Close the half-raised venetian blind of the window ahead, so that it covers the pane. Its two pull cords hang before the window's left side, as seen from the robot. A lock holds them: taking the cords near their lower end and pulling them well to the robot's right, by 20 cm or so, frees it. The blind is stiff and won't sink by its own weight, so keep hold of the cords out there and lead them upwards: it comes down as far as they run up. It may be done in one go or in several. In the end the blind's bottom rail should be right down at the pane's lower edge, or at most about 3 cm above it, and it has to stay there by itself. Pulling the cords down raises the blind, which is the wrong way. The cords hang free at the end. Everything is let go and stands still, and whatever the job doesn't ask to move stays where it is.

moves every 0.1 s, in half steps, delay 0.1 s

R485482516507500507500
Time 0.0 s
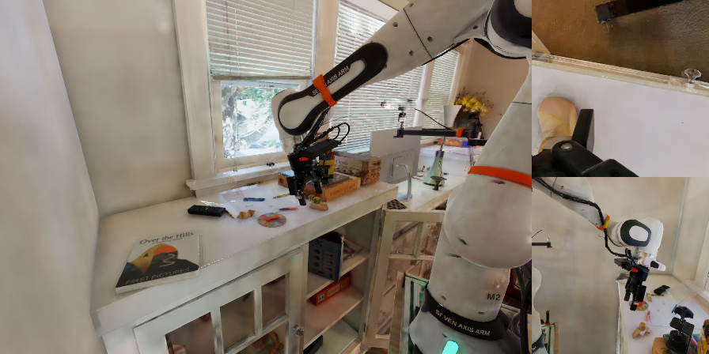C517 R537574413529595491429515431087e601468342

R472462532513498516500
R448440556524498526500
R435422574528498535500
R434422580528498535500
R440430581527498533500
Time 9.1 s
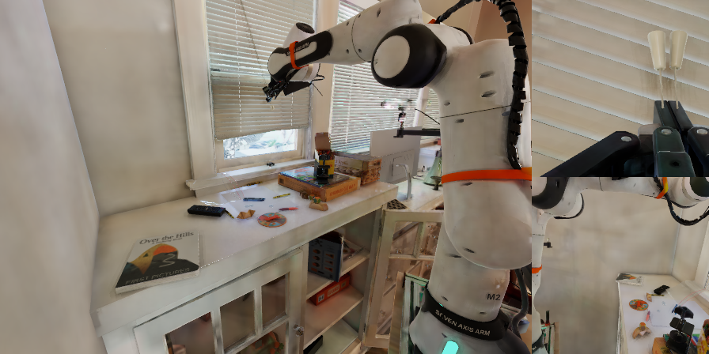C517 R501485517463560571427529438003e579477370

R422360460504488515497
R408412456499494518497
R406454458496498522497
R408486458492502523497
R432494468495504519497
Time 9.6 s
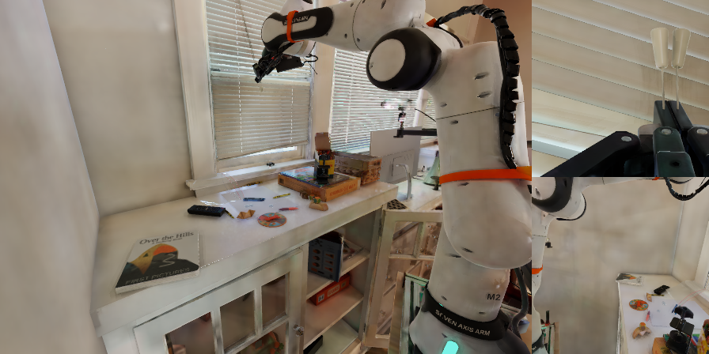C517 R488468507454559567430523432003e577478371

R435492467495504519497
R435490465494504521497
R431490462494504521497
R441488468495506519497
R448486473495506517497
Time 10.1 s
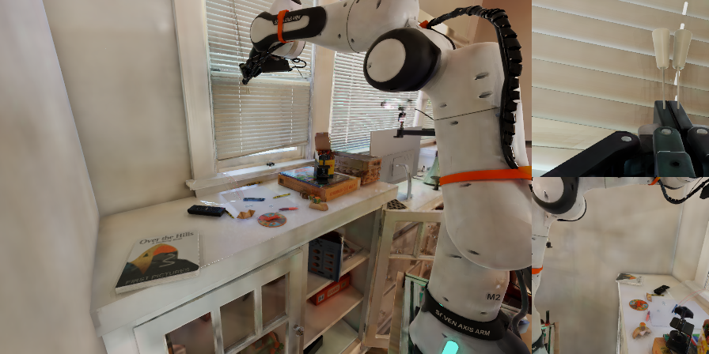C517 R475470499449559562429512431003e574479370

R457484478497506516497
R464484484498506514497
R469482489500506514497
R475482494500506512497
R480482499502506511497
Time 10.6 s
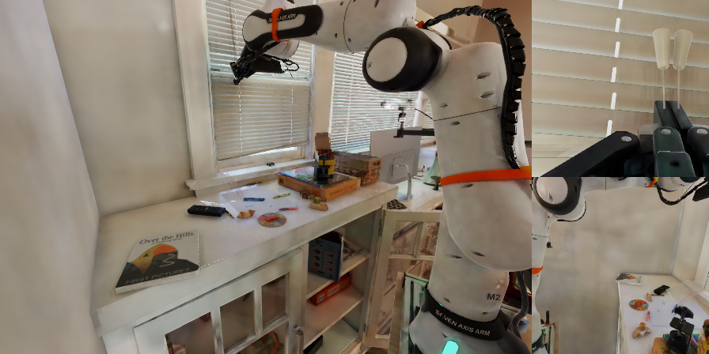C517 R467471493446559560428505430003e572479369

R482482501502506511497
R482482501502506511497
R482482499502506511497
R482482499502506511497
R487482502503506509497
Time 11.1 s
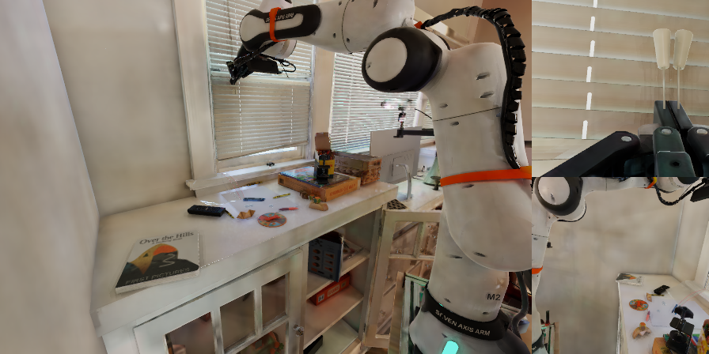C517 R464471491445559559428502431003e572479369

R493482507503504509497
R496482510503504507497
R498482512505504507497
R498482512505504507497
R498482512505504507497
R498482510503504507497
R501484508503504505497
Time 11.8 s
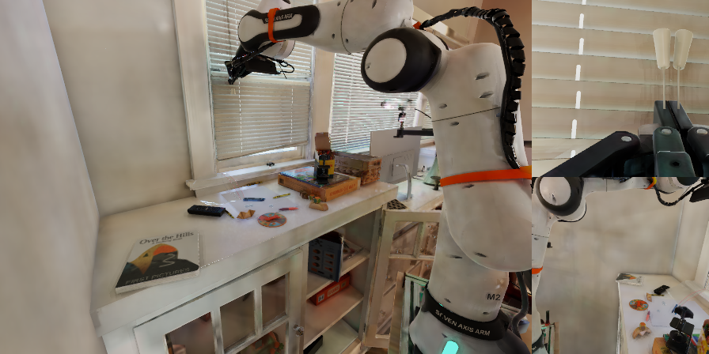C517 R462471491444558559428500431003e571480369

R503486507
R503490505
R503494505
R504500503
hold
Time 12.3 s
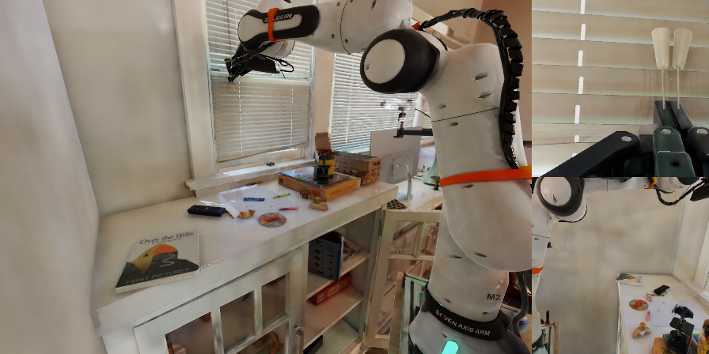C517 R462469492443556561427500432003e571480369

hold
hold
hold
R498504498
R501504496500500500540
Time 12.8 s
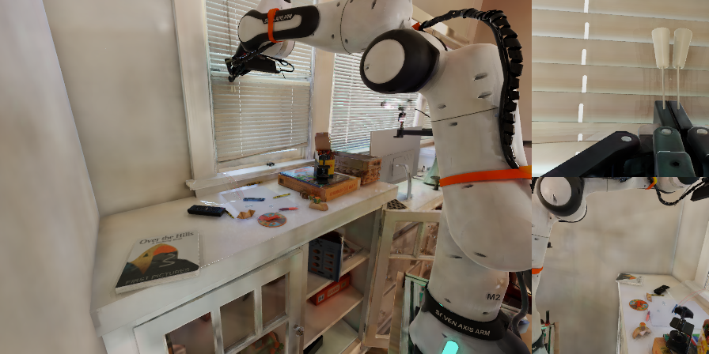C517 R463468492444556561426500432003e571480369

R501504494500500500540
R515504482498500500540
R528510466496498497540
R543502449496498497540
R552498436494498497540
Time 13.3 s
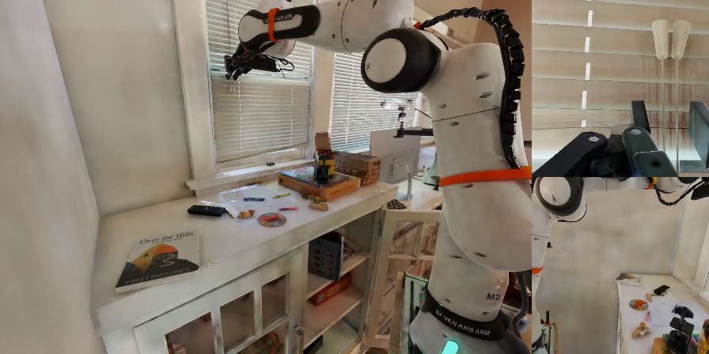C517 R463466492444554563426501433034e572479369

R554498430492498497540
R553492426492496497540
R553488428490496496532
R545494439491496494523
R537504449491498494515
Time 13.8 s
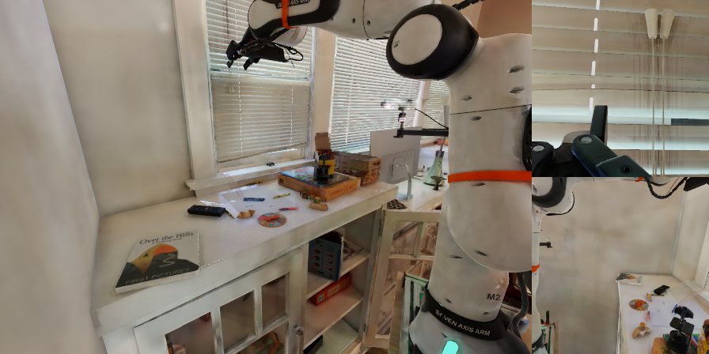C517 R470458484443552564426501433076e579475363

R525520462491498494506
R515532470489498494500
R510538475489498494500
R510536477491498492500
R510534477491496492500
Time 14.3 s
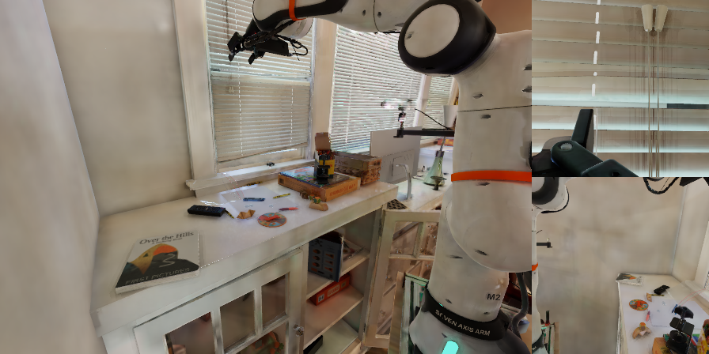C517 R473455482443552564426500433087e582473360

R510534477491496494500
R511528482493498495500
R511518486494498497500
R508510491
R505502497
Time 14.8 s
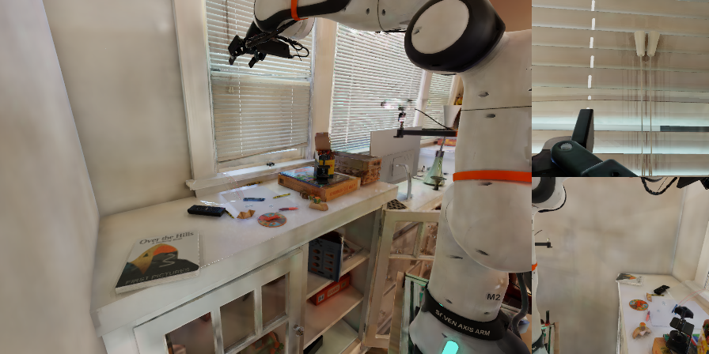C517 R474459479444556561426500433087e584472359

hold
R499498504
R497498506
R495498503
R495498503
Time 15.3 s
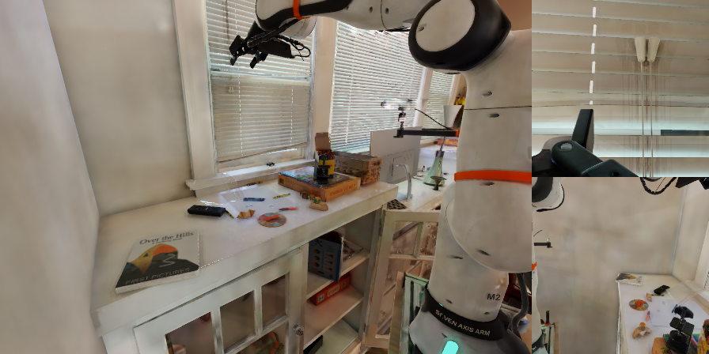C517 R475459478444556561426500432087e585472358

R495498503
R495498503
R497498506
R497498506
R497498506
R495498503
R495498503
R495498503
R495496503
R497496504
R498496502
hold
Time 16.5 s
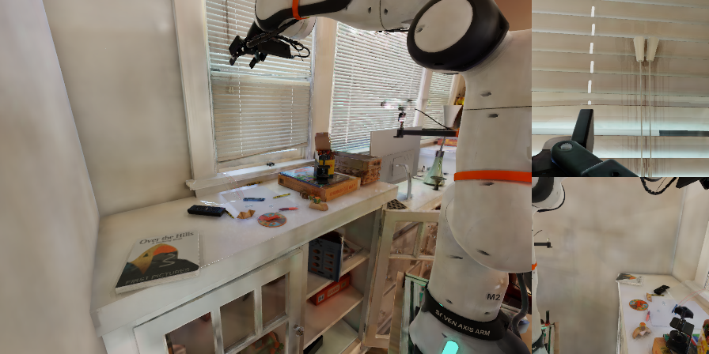C517 R474459478444556561426500432087e584472359

hold
hold
hold
hold
hold
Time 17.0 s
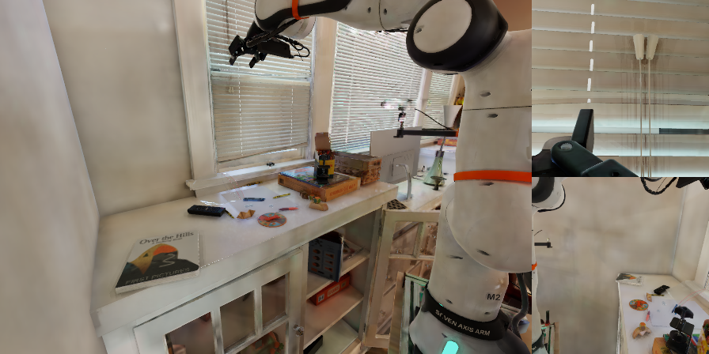C517 R474459479444556561426500432087e584472359

hold
hold
hold
hold
hold
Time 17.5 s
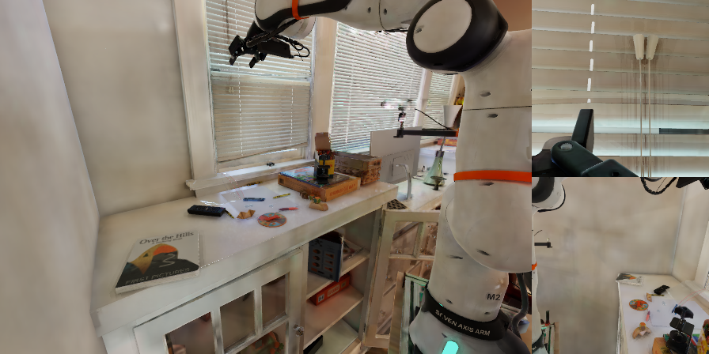C517 R474459479444556561426500432087e584472359

hold
hold
hold
hold
hold
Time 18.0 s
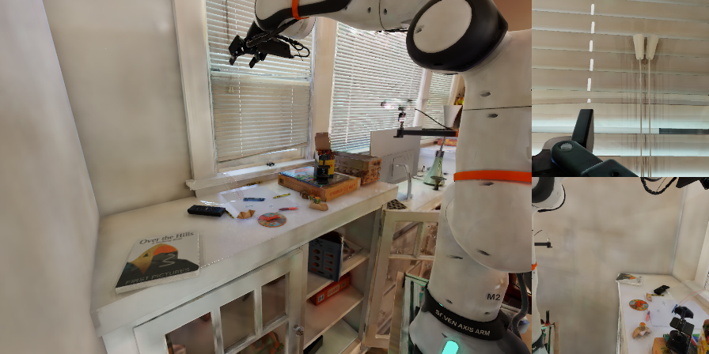C517 R474459479444556561426500432087e584472359

done
